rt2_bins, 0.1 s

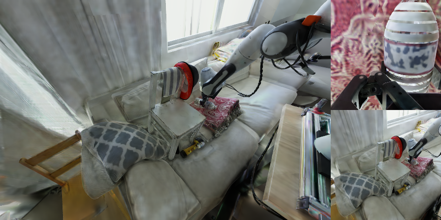R 604 -277 107, -9 -14 -99, 0 99 -14, 63. Camera 323 516 790, 52 -51 -68, -74 -67 -6

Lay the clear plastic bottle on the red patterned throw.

0 128 128 128 128 128 128 190
